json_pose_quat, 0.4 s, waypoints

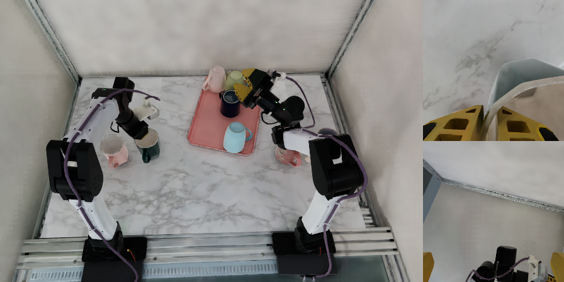R 444 -106 313, 58 76 30, 31 13 -94, 93. L 372 237 120, 13 -17 -98, -72 -69 2, 8. Camera -152 13 967, 50 -3 -87, -3 -100 1
{"right": {"position": [0.444, -0.106, 0.313], "rotation": [0.738, -0.577, 0.140, -0.322], "gripper": 0.093}, "left": {"position": [0.372, 0.237, 0.120], "rotation": [0.051, 0.914, -0.390, 0.093], "gripper": 0.008}}

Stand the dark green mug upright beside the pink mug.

{"right": {"position": [0.451, -0.109, 0.279], "rotation": [0.712, -0.608, 0.174, -0.303]}, "left": {"position": [0.367, 0.235, 0.135], "rotation": [0.053, 0.913, -0.389, 0.111], "gripper": 0.000}}
